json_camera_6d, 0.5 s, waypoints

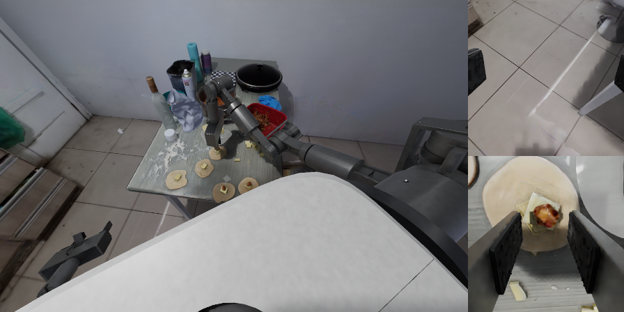R -86 -58 841, 0 57 82, 18 -81 56, 33. L -586 317 678, -34 -18 92, 89 -37 26, 94. Base. Head -27 55. Camera 715, 0 -57 -82
{"right": {"position": [-0.086, -0.058, 0.841], "rotation": [-0.984, -0.148, 0.103, 0.181, -0.809, 0.560], "gripper": 0.033}, "left": {"position": [-0.586, 0.317, 0.678], "rotation": [-0.297, -0.910, -0.290, 0.890, -0.374, 0.260], "gripper": 0.094}, "base": [0.000, 0.000, 0.000], "head": [-0.478, 0.957]}

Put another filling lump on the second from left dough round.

{"right": {"position": [-0.012, -0.124, 0.782], "rotation": [-0.879, -0.413, 0.236, 0.476, -0.769, 0.427], "gripper": 0.033}, "left": {"position": [-0.586, 0.317, 0.678], "rotation": [-0.302, -0.913, -0.275, 0.892, -0.373, 0.257], "gripper": 0.094}, "base": [0.000, 0.000, 0.001], "head": [-0.474, 0.956]}
